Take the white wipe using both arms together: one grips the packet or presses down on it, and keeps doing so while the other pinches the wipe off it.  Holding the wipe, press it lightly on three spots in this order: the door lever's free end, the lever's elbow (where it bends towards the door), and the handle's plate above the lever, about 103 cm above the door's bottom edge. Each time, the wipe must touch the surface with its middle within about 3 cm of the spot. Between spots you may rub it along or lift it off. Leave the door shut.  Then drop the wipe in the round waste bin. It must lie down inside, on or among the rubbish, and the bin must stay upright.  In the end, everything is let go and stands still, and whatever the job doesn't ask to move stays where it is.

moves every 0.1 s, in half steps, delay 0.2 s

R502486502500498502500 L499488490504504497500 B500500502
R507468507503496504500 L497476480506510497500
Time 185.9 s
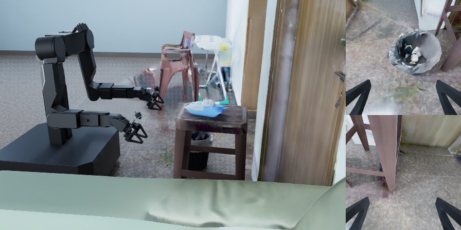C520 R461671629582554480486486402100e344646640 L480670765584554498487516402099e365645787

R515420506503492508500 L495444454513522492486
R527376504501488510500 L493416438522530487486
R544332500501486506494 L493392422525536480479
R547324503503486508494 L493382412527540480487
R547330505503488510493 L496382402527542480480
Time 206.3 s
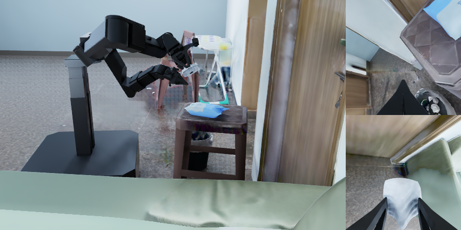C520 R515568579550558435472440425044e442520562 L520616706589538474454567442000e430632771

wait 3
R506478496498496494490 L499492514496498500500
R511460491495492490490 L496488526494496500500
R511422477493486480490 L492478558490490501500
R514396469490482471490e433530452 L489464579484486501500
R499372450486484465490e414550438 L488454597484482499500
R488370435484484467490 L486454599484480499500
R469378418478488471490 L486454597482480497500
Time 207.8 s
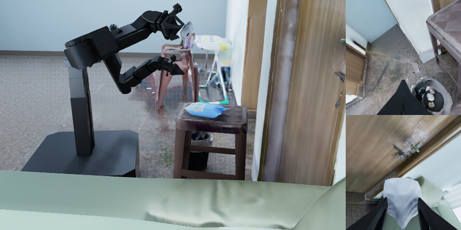C520 R507524556579513440466427440044e407540545 L515607741591539486467548419000e415629786

R428526401487514511490 L488466567490488497500
R430530409491516511490 L491472548494492498500
R454530439495510510490 L495482518
R469524458498506506490 L498488506
R487506481 L498490500
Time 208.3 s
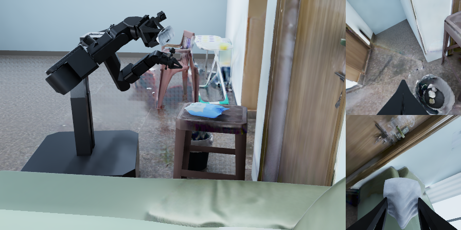C520 R490529532572509431467417455044e389560543 L513602758592538492476539411000e410626791

R495498492 L498490500
R502496498 L498490500
R502494498 L498490500
R502496498 L498492498
R502496498 L498494498
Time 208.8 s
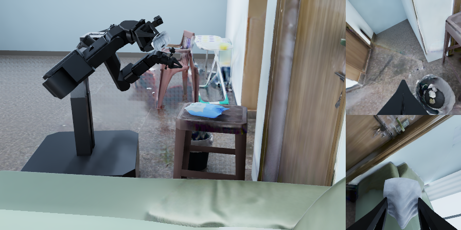C520 R487531528570510430468416456044e386564544 L513601759592538493477539411000e409626792

R502496500 L498494498
R502496500 L500496498
L500496498
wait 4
B502495502
B504490504
B506486506
B507483507
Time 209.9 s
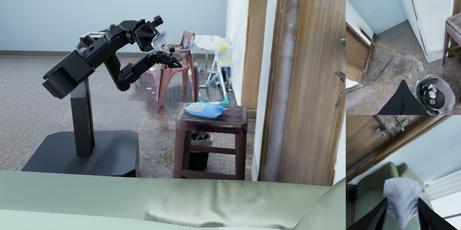C520 R487531528570510429468416456044e386564543 L513601759592538493477539411000e409626791

B508481507
B508481508
B508481508
B508481508
B507481508
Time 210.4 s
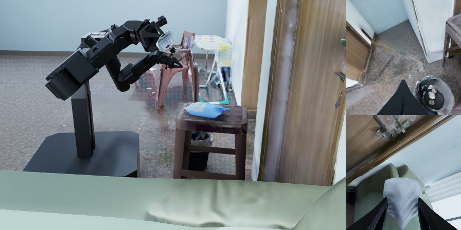C520 R492531525571510431469416456044e390564539 L514601756592538494478539411000e410626787

B507481507
B507481507
B508481507
B508481507
B508481508
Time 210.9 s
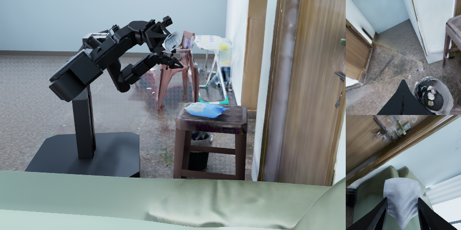C520 R497531522573510432469416455044e396564534 L515601754593538496480539410000e410626783

B508481508
B508481508
B508481508
B508481507
B507481507
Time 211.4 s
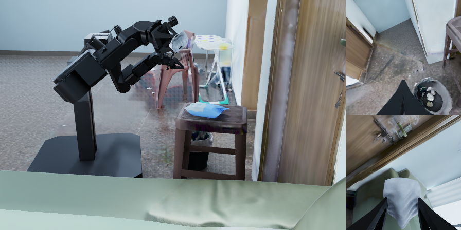C520 R503531519574510433470416455044e401564529 L516601751593538498482539410000e411626778

B507481507
B507481508
B508481508
B508481508
B508481508
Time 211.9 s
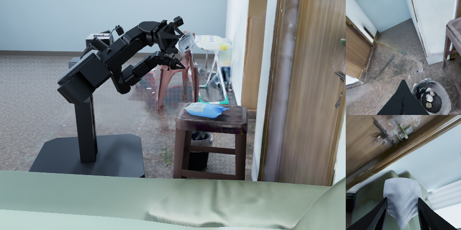C520 R508531516575510435471416454044e406564524 L517601748593538499483539409000e411626773

B508481507
B507481507
B507481507
B507481507
B508481508
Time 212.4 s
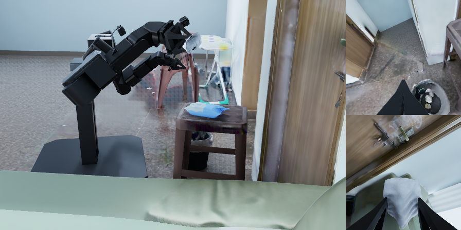C520 R514531513576510436472416454044e412564520 L518601745593538501485539409000e412626769

B508481508
B508481508
B508481508
B508481507
B507481507
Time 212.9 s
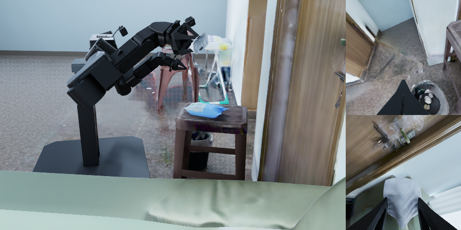C520 R519531511577510438473416453044e417564515 L519601743593538503487539409000e413626764

B507481507
B507481507
B508481508
B508481508
B508481508
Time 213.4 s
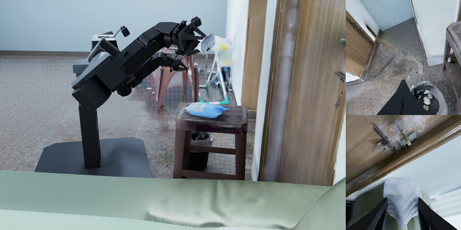C520 R525531508579510439474416453044e423564510 L521601740593538504488539409000e414626759

B508481508
B507481507
B507481507
B507481507
B508481508
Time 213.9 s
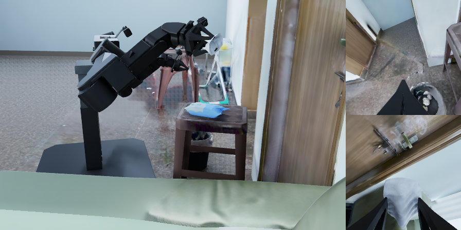C520 R531531505580510440475416452044e429564506 L522601738592538506490539408000e415626755

B508481508
B508481508
B508481508
B507481507
B507481507
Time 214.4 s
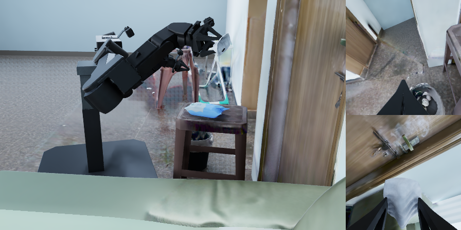C520 R536531503581510442476416452044e434564502 L523601735592538508492539408000e416626750

B507481507
B507481507
B508481508
B508481508
B508480508
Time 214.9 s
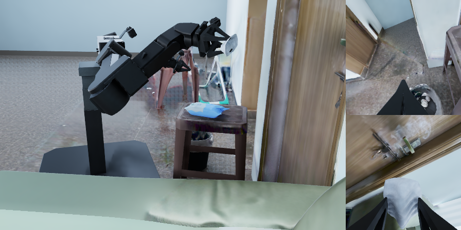C520 R542531501582510443476416451044e440564498 L525601732592538510494539408000e417626746

B508480508
B507480507
B507481507
B507481507
B507481508
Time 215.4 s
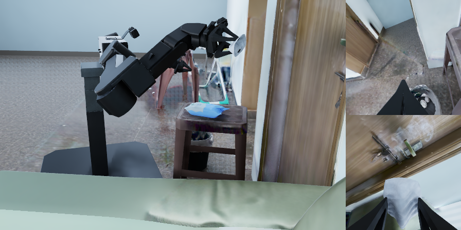C520 R548531499583510445477416451044e446564493 L526601730592538511495539408000e419626741

B508481508
B508481508
B508481508
B508481507
B507481507
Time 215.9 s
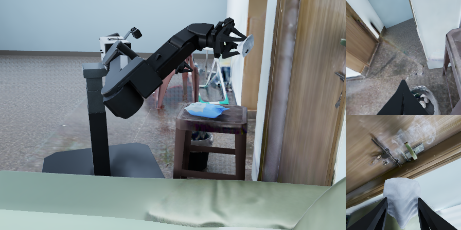C520 R554531497584510447478416450044e452564489 L528601727592538513497539408000e420626737

B507481507
B507481508
B507481508
B507481508
B508481508
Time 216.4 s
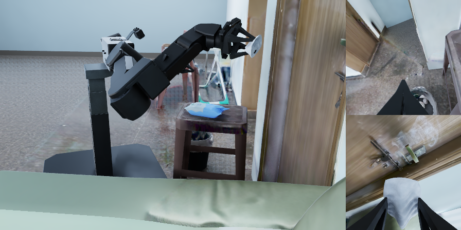C520 R560531495585510448479416450044e458564486 L530601725591538515499539408000e421626732

B508481507
B508481507
B508481507
B507481508
B507481508
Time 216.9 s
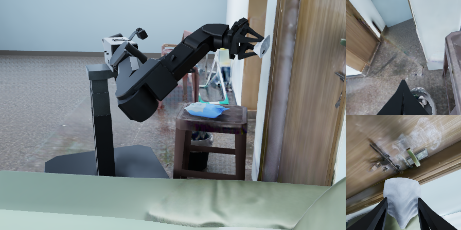C520 R566531493586510450480416450044e464564482 L531601722591538517501539408000e423626728

B507481508
B505485505
B504490503
B502494502
hold
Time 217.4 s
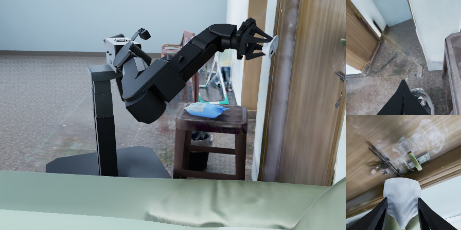C520 R571531491587510451481416449044e470564479 L533601720591538518502539408000e424626724

hold
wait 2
R510496495497496503490
R520494490492492504490
R545488476483484507490
R565484468471476511490
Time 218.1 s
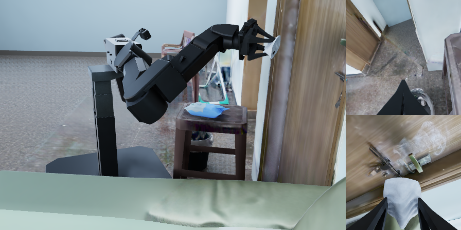C520 R573531491588510454483415451044e471563478 L533601720591538518502539408000e425626723

R576484453468476512490
R580486448469476515490
R583488447469474516490
R585484447467474514490
R578488449474478514490
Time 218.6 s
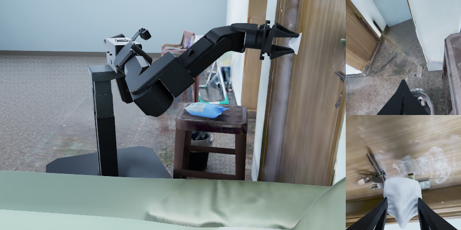C520 R590528485597507476501403476044e476557479 L533601720591538518502539408000e425626723

R572494453478482513490
R556496463488492509490
R544504471496500505490
R531512485
R524516487498502506490
